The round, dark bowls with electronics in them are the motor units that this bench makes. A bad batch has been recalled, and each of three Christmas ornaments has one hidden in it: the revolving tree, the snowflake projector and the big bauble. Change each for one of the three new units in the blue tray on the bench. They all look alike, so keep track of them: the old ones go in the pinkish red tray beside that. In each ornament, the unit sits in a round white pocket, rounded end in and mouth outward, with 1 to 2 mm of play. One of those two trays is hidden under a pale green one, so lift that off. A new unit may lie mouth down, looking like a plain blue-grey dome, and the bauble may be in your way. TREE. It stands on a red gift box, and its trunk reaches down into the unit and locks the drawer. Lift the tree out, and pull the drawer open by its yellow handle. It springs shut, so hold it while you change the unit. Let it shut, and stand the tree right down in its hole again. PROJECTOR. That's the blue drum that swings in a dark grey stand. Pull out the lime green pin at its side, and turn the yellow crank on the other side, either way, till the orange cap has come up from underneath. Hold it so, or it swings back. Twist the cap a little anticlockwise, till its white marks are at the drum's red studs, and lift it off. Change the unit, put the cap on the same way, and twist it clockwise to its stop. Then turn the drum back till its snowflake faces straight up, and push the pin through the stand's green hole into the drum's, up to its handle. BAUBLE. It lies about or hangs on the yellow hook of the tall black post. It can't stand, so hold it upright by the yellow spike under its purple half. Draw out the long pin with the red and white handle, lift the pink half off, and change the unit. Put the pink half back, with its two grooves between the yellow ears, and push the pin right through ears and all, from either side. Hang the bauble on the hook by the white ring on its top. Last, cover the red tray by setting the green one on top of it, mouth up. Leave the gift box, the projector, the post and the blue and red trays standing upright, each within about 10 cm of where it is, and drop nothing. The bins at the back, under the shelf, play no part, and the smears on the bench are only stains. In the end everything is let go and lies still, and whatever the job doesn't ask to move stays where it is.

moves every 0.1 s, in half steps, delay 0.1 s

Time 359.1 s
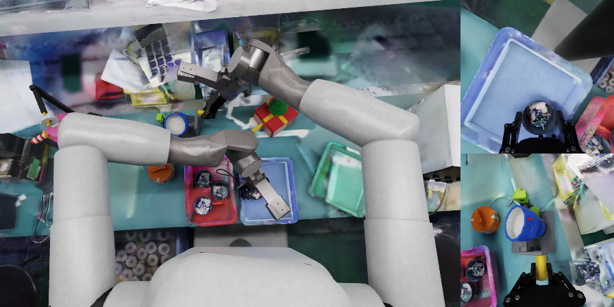C574 R477689335448585492514518597018e568609289 L519709275515597479418500442061e434613287

hold
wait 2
L499480502
L500460500
L486430513505500496490
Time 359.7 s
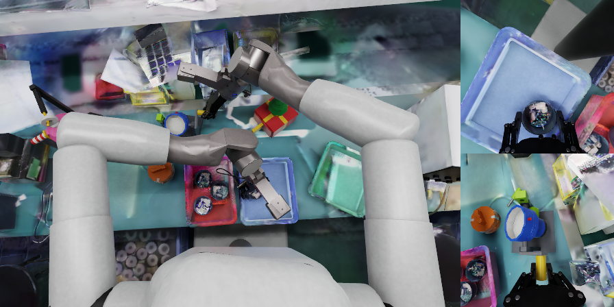C574 R477689335448585492514518597018e568609289 L519707275515597479418500442061e433611286

L466412527507502492490
L446412541509502492490
L439420545511502493490
L462454529506502497490
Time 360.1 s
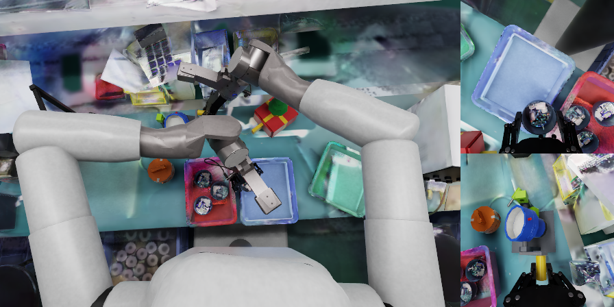C574 R477689335448585492514518597018e568609289 L511692280518597483418506443061e423603284

L490484510
hold
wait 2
L489496512504500498490e488494493
L456488548514502499490e460478477
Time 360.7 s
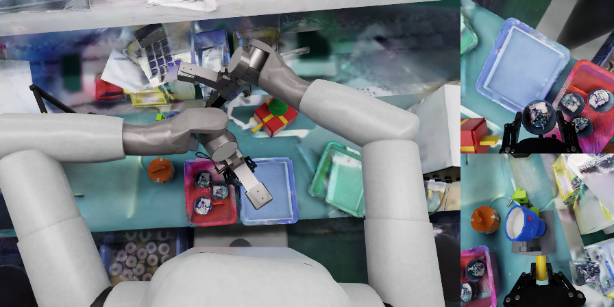C574 R477689335448585492514518597018e568609289 L508688283519597485418508444061e416598280

L410476591526504499490e430460453
L373460611533506499490e406450427
L348446611537506501490e397452403
L341440590536508502490e399464388
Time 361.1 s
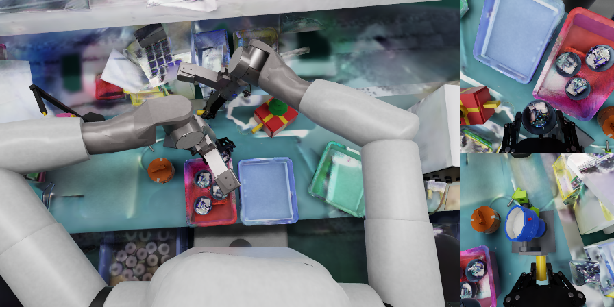C574 R477689335448585492514518597018e568609289 L488683301520598503415519451061e403592270

L353440562532508500490e409482382
L377448537526508499490e426498388
L409462517519506499490e447508412
L448478507510502499490e471510446
